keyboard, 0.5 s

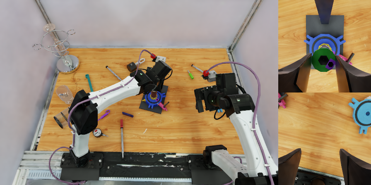R 282 761 377, -14 82 55, 97 0 25, 69. L 64 794 509, 21 71 67, 96 0 -29, 38. Camera 962, -2 86 50, 100 2 0

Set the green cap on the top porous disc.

L> d3 f17 w1 i1 x37
